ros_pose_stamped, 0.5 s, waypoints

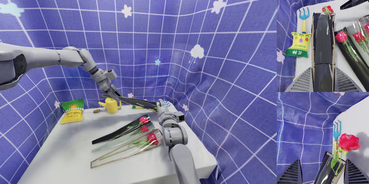R 613 -133 160, 94 -5 -33, -33 -11 -94, 96. L 663 170 209, 16 -47 -87, -99 -4 -15, 48. Base. Camera 43 26 619, 86 0 -51, 0 -100 0
right_pose: {position: {x: 0.6134, y: -0.1333, z: 0.1604}, orientation: {x: -0.600, y: 0.552, z: -0.444, w: 0.371}}
right_gripper: {position: 0.0960}
left_pose: {position: {x: 0.6628, y: 0.1704, z: 0.2094}, orientation: {x: 0.685, y: -0.682, z: 0.229, w: 0.115}}
left_gripper: {position: 0.0476}
base: {forward: 0.0000, left: 0.0000, turn_left: 0.000}

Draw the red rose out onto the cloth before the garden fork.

right_pose: {position: {x: 0.6196, y: -0.1200, z: 0.1640}, orientation: {x: -0.587, y: 0.577, z: -0.429, w: 0.372}}
left_pose: {position: {x: 0.6450, y: 0.1921, z: 0.2149}, orientation: {x: 0.716, y: -0.642, z: 0.236, w: 0.139}}
left_gripper: {position: 0.0044}
base: {forward: -0.0001, left: 0.0001, turn_left: 0.001}
